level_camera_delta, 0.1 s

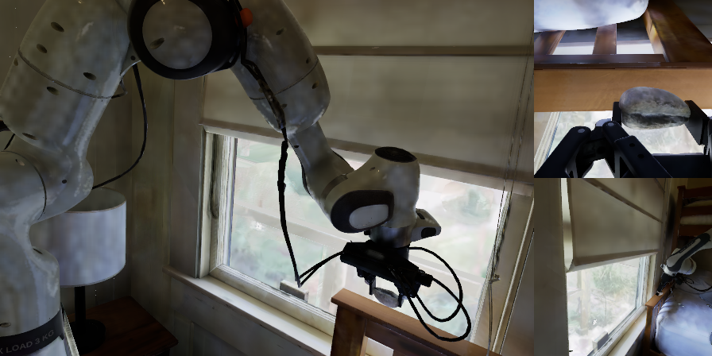R 298 400 700, 20 94 28, -79 -1 61, 59. Camera 560, 2 22 97, 100 -9 0

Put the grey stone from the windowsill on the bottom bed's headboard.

R506498499499500500460
